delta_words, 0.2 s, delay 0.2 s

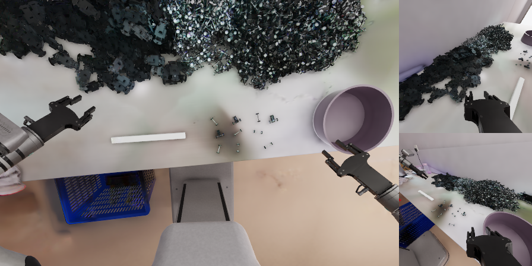R 383 507 -138, -47 69 56, 77 0 64, 41. L -318 520 -14, 40 78 48, 75 3 -66, 41. Camera 628, 1 99 -17, 100 -1 0

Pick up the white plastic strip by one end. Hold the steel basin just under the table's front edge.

R right 15 up 1 near 3 tipnear 1 ccw 7 tipright 2 close 2 L left 2 down 4 near 22 tipnear 4 cw 8 tipleft 3 close 1
